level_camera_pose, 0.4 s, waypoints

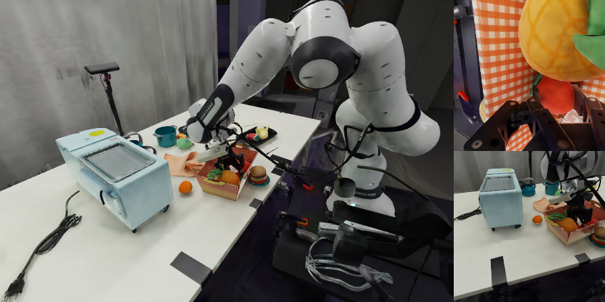R 45 560 718, 47 87 -17, -81 50 31, 43. Camera 598, 0 52 85, 100 0 0
R511640429547587483419550531043

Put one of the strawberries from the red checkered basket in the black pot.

R508634431547587483419550531003
